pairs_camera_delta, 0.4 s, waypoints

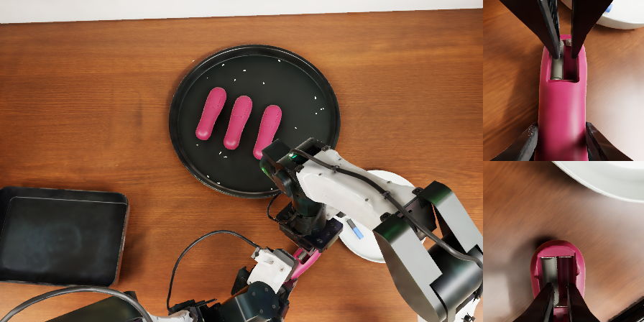R 126 162 888, 10 66 75, 71 47 -52, 10. L 80 216 875, 61 -22 76, 75 48 -46, 31. Camera 925, -3 -37 -93

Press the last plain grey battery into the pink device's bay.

R: position x=-2 y=-7 z=-7 rotation rx=+2.7 ry=-0.3 rz=-0.4 grip=-1 | L: position x=+0 y=+0 z=+0 rotation rx=-0.1 ry=+0.0 rz=+0.0 grip=-13
